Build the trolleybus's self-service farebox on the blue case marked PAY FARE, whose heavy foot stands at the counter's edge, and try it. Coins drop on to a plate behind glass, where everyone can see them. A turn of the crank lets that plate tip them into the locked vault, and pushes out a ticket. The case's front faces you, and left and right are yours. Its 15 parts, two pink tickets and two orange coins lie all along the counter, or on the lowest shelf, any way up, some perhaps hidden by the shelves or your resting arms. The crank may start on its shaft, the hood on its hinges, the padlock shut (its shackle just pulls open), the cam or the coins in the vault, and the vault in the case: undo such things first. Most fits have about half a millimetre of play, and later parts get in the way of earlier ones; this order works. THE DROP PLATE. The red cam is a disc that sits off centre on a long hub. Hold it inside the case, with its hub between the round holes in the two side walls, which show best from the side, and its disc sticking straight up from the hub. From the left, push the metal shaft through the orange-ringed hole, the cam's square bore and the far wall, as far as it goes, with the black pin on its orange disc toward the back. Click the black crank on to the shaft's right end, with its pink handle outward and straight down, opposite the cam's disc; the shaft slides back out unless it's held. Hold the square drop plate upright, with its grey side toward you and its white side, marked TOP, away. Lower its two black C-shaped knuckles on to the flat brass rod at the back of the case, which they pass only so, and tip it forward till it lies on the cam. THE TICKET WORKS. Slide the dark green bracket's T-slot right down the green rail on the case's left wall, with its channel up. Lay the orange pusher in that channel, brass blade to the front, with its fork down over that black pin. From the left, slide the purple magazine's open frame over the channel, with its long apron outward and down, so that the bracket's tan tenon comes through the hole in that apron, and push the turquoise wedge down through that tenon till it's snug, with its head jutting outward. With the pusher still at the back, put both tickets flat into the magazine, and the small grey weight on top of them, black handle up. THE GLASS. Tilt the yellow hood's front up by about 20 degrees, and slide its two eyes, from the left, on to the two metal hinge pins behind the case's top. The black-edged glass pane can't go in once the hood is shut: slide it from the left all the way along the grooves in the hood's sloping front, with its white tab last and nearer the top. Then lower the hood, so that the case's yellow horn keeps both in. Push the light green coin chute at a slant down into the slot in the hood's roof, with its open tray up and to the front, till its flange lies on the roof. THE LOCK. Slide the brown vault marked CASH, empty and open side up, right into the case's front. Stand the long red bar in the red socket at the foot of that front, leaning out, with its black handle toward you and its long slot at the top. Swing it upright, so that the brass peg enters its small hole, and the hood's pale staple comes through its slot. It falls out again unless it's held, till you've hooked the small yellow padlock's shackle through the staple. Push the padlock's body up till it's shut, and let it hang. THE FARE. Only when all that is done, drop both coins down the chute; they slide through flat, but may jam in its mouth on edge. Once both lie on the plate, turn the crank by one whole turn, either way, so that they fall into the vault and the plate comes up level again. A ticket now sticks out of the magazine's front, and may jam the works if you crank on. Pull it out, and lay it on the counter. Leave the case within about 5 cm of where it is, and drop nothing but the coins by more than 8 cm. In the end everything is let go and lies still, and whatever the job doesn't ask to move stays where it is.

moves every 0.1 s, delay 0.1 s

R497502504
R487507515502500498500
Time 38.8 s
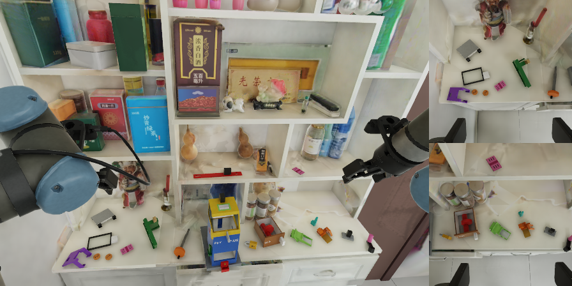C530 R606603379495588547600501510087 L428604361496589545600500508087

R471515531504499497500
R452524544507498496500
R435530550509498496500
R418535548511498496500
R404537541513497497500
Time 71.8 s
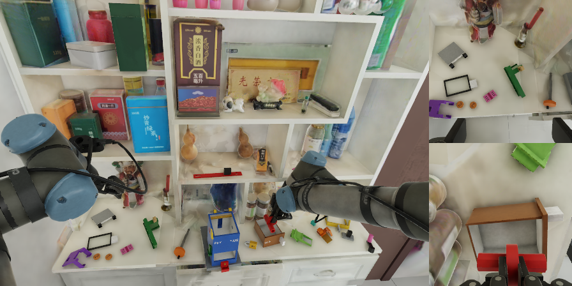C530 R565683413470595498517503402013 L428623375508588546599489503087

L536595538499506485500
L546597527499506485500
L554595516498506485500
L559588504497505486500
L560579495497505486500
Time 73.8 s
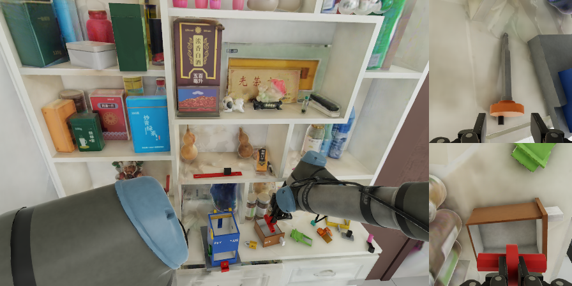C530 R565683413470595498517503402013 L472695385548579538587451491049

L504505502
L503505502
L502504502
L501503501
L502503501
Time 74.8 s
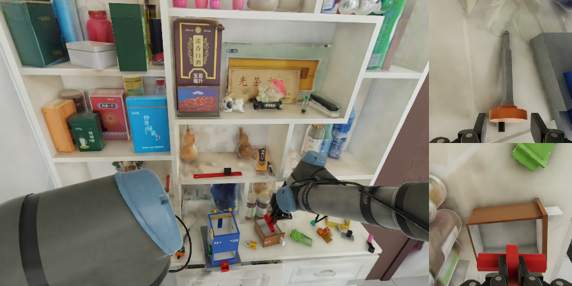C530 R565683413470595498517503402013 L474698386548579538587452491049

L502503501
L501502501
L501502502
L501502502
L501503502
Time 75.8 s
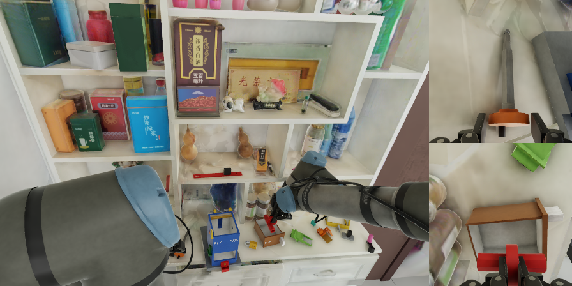C530 R565683413470595498517503402013 L475700387548579537587452491049

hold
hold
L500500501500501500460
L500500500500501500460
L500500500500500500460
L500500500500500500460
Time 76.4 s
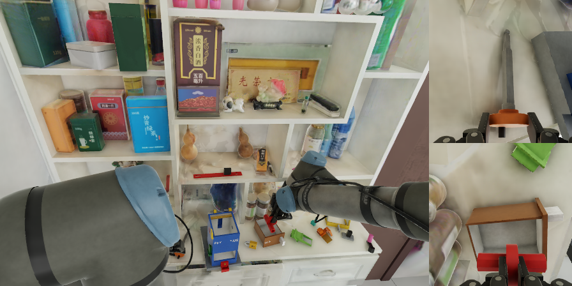C530 R565683413470595498517503402013 L475700387548580537587452491042

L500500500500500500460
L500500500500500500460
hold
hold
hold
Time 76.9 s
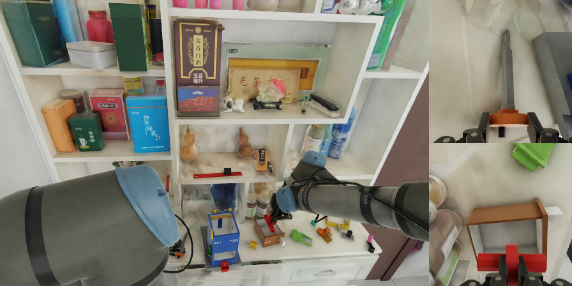C530 R565683413470595498517503402013 L475700387548580537587452491042

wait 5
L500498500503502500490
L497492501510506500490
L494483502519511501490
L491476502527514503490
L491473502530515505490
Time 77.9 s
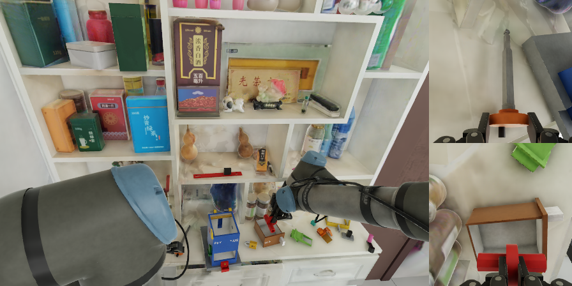C530 R565683413470595498517503402013 L474697387551574545586455476042

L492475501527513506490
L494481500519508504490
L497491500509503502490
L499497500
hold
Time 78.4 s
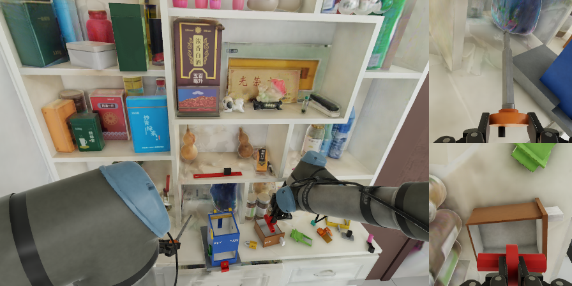C530 R565683413470595498517503402013 L471689387554561558584472453042

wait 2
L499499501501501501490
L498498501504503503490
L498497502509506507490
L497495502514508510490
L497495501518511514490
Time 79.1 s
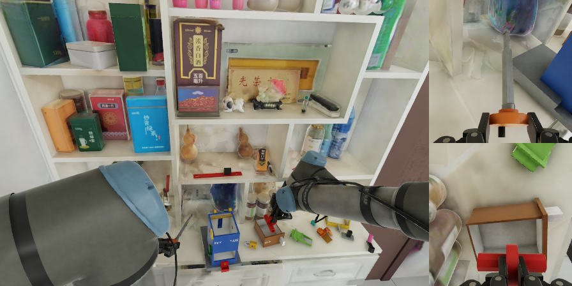C530 R565683413470595498517503402013 L471688388553560560583480447042

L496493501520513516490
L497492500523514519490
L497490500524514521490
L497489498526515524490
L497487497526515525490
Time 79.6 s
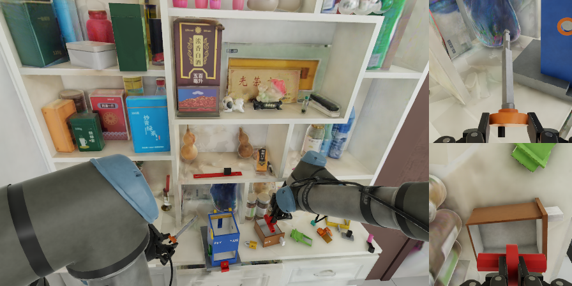C530 R565683413470595498517503402013 L469684388549554569569524432042

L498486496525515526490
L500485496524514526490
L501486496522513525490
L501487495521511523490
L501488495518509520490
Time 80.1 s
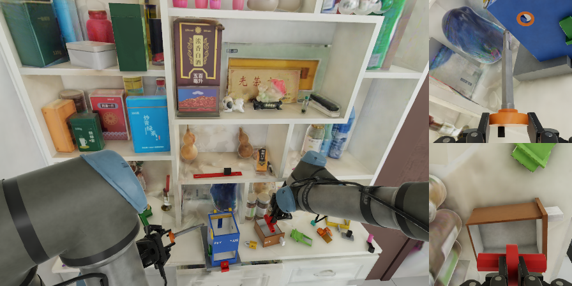C530 R565683413470595498517503402013 L469677386545546577534571438042

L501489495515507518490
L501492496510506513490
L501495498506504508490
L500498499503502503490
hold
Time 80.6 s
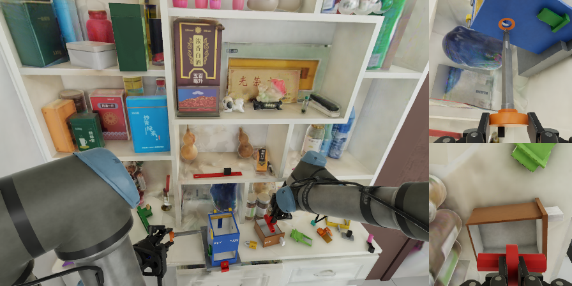C530 R565683413470595498517503402013 L469673385543541580510586450042

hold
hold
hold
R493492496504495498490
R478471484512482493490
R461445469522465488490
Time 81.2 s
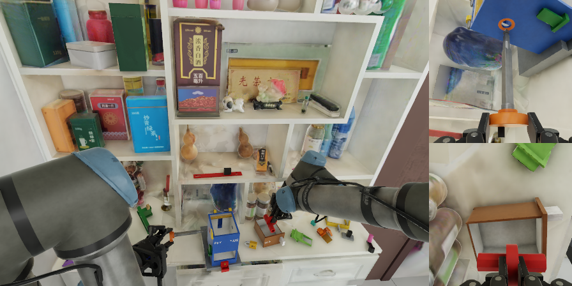C530 R564681412472596499521506402013 L469673385543541581510587451042

R454426456529454484490
R458422451532452483490
R468432455529458486490
R481455468520471491490
R492479485509486496490
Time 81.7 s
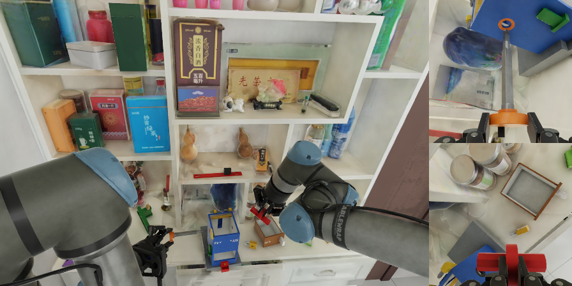C530 R547651393484595528578529444013 L469673385543541581510587451042

R499496496502497499490
hold
hold
hold
R495501501500497498490
R484501502501489495490
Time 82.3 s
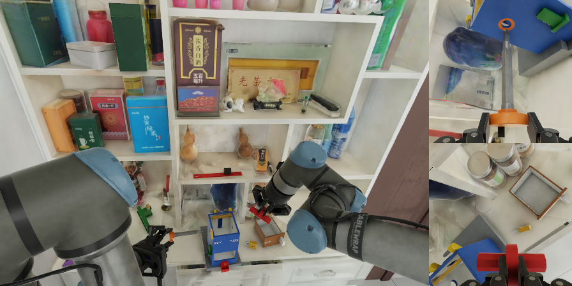C530 R546648391484594531582530452013 L469673385543541581510587451042

R468502504502479491490
R454503504503470488490
R445505504504465485490
R442507501504464485490
R445508499503466486490
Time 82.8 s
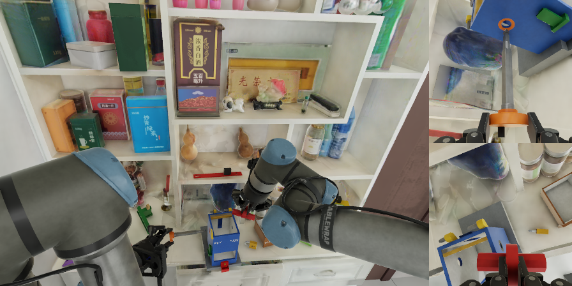C530 R529649392487595530598517489013 L469673385543541581510587451042

R455507497502472488490
R470505498501481492490
R486502499501491496490
R496501500
hold
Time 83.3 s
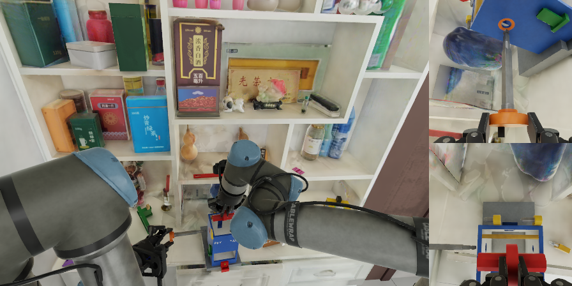C530 R514652391491595529598503522013 L469673385543541581510587451042

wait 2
R500502500
R500504500
R500505500
R500505500500501499490
R500504500
R500504500
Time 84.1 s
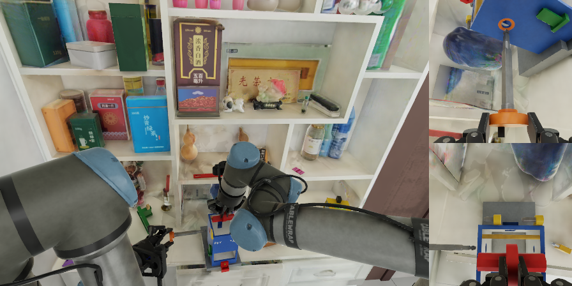C530 R514653391491595529598502521013 L469673385543541581510587451042

R500504500
R500505500
R500504500
R500503500
R500503500
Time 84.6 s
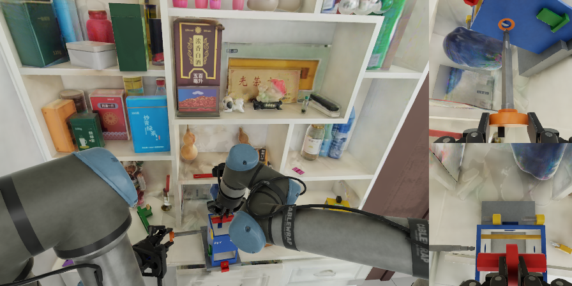C530 R514654391492595530598502521013 L469673385543541581510587451042

R500503499
R500504500
R500504500
R501504500
R501503500
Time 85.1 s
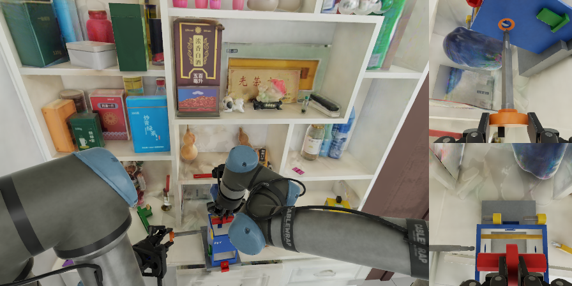C530 R514656391492595529598502521013 L469673385543541581510587451042

R501503500
R500503500
R500503500
R500502500
hold
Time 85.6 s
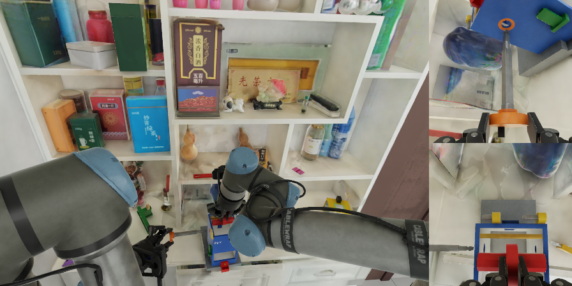C530 R514657391492595529598502521013 L469673385543541581510587451042

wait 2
R500505500
R500510501
R500513501
R500512500
R500508500
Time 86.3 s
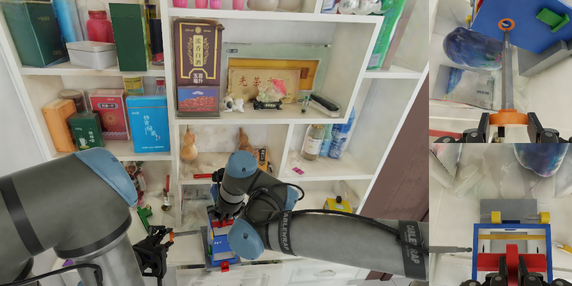C530 R514660391492595529598502521013 L469673385543541581510587451042

R500508500
R500508500
R501509500
R500508500
R500507500
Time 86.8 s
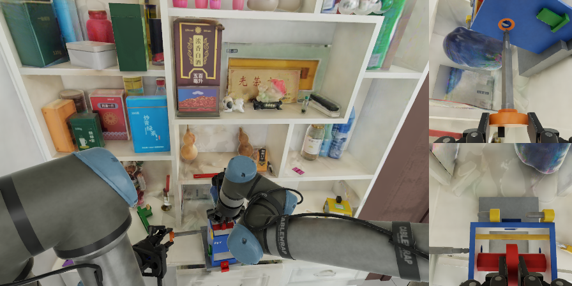C530 R514664391492595529598502521013 L469673385543541581510587451042

R500507500
R500506500
R500504500
R500503501
R500503502
